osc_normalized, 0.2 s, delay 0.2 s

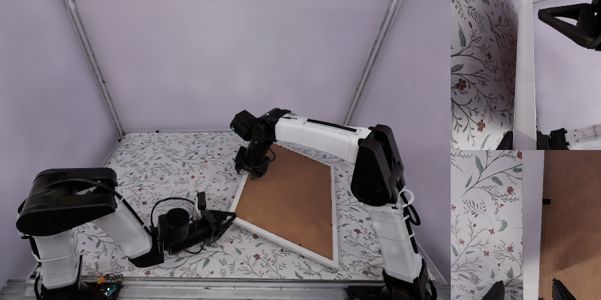R 335 -48 123, 20 21 -96, -29 -92 -26, 39. L 186 1 90, 51 -84 -17, -8 -24 97, 16. Camera -179 3 650, 77 2 -63, 2 -100 -2

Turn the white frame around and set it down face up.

[-0.023, -0.064, 0.137, 0.005, -0.033, 0.012, 0.10, 0.000, 0.000, 0.000, 0.000, 0.000, 0.000, 1.00]
